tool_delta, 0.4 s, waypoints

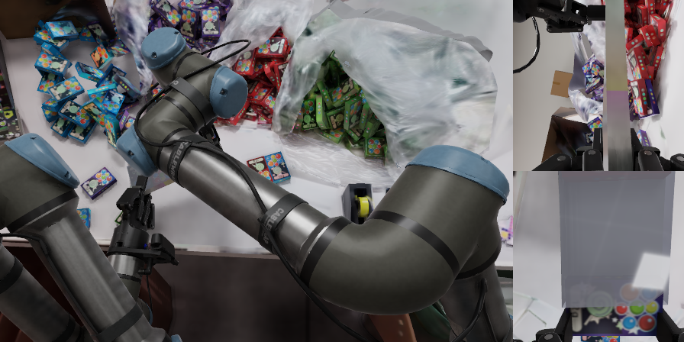R -91 872 478, 19 98 -8, -34 14 93, 70. L -249 899 399, 10 6 99, 21 97 -8, 23. Camera 1023, 0 90 43, 100 0 0

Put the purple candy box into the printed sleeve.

R505501499500498500499 L500500500500500500477
